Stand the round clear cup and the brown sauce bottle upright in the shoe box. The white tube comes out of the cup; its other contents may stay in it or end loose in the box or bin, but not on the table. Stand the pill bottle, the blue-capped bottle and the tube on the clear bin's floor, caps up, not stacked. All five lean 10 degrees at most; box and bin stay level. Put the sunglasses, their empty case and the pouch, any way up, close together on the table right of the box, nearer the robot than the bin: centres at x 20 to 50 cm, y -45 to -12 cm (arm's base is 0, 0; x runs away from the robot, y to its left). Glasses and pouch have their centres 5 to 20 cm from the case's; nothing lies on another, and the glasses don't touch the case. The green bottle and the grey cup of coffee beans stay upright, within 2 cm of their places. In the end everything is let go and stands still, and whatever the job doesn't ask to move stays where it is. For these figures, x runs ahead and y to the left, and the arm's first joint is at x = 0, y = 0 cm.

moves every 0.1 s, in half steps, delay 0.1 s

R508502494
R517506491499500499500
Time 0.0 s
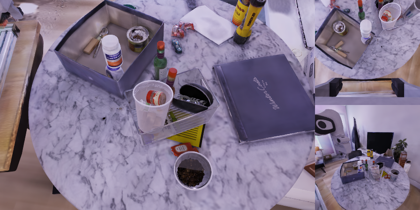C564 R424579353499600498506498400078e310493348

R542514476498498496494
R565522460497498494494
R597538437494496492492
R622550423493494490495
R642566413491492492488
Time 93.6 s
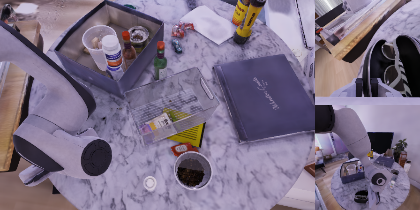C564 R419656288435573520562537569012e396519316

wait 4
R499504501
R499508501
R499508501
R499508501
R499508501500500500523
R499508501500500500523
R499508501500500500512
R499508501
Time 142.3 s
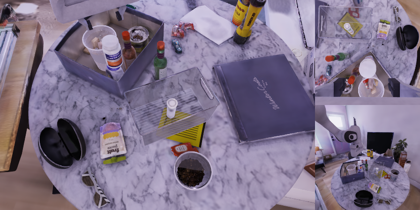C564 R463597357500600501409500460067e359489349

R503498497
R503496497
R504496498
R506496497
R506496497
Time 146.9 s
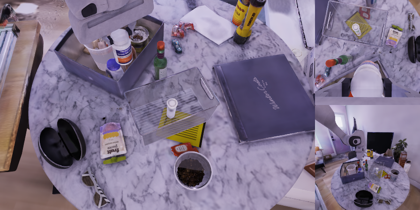C564 R476603350503600501421503439046e374495353

R671494438497422506500
R674532441496422507500
R675560442496422507500
R664580448496426507500
R657588453499432507500
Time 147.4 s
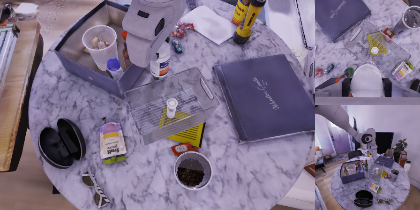C564 R504607338502600500460501408046e393507353

R633582463499444507500
R615572471499454504500
R583562482499468504500
R558554494499480504500
R535566500499488504500
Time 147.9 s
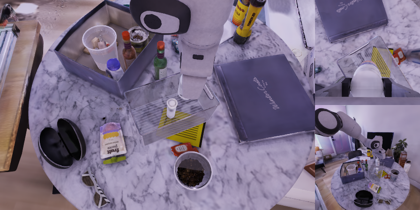C564 R520624332501600500486500401046e410526349

R523578505500494503500
R519590504
R519598504
R518584501
R520566502
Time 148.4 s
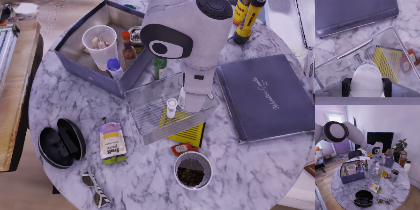C564 R521642332499600501488501401046e415536348

R521542501
R523522502
R521506504
R519502504
R516502504
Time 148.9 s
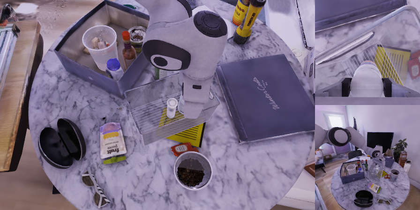C564 R522648332499600501488501401046e418542348

R513502504
R513502504
R513502504
R511502502
R507502501
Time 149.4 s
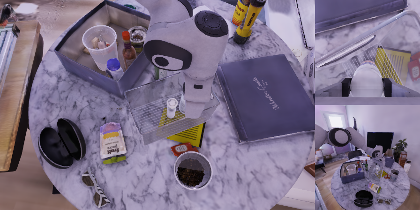C564 R523648332500600501489501401046e418543348

R504502501499500501516
R500502500499500501516
R497500500499500501509
R497494500
R497490500
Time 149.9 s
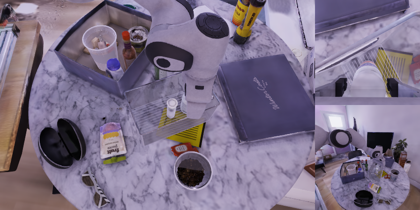C564 R524649332500600500489500401060e418544348

R497492500
R497492500
R497492500
R494492500
R494494500
R494494500
R494496500
R496496499
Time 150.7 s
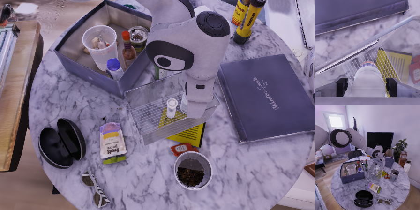C564 R524648332500600501489501401060e418544348

R496498499
R494500497
R494502497
R496502499
hold
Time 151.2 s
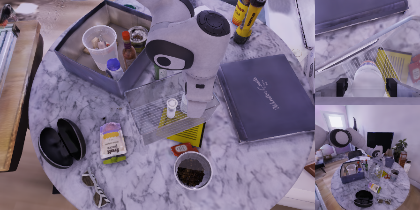C564 R523648332499600500489500401060e418543348

hold
hold
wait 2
R501488499
R501478499
R501450499
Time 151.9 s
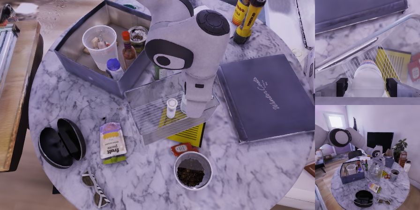C564 R523647332500600500489500401060e418542348

R500428500
R490422505501504501500
R480426509500508503500
R452436518500522503500
R429442526502536504500
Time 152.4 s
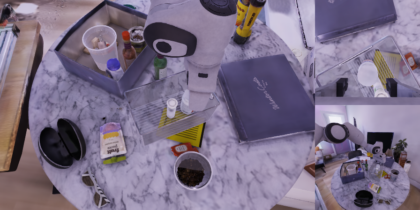C564 R523634332501600499484500401060e414533350

R392444542502556504500
R367440551501570501500
R342442560503584497500
R324444568504594496500
R313456571504598496500
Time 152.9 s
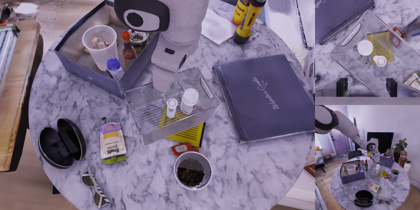C564 R503625340498600497444497418060e401516356

R307466571504600496500
R320478567505596494500
R332486562505590494500
R361492548503574494500
R388492538503562494500
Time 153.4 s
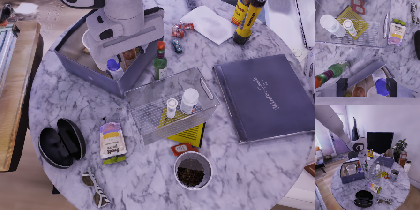C564 R471622353497600499407497464060e382499359

R424492525503544494500
R452490516503532494500
R480490506500518494500
R499490501500510494500
R508492500500504494500
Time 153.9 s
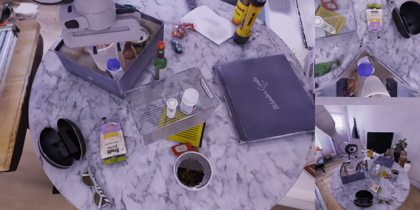C564 R459622356497600500401498484060e373494357

R511494500
R514494500
R514494500
R511494500
R508496500
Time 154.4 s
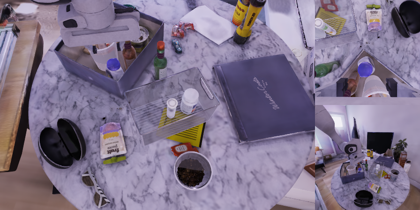C564 R460621356499600501401499485060e372494357

R507498501
R506498500
R504500501
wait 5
R501514499
R501526499
R503554500
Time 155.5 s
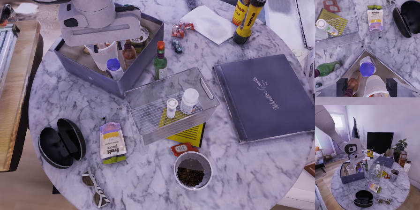C564 R461621356500600500401500485060e373495358

R504578501
R506596503
R506604503
R507588498
R508568497
